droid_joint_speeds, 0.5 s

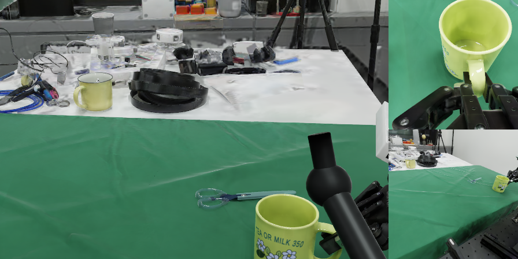R joints -45 38 -17 -107 40 102 20, 341 -361 61, 19 68 -71, 96 -27 0, 18. Camera -217 -205 464, 92 5 -40, 6 -100 0

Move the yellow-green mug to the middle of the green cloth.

[-0.01, -0.14, 0.00, -0.02, -0.06, -0.08, 0.07, 1.00]
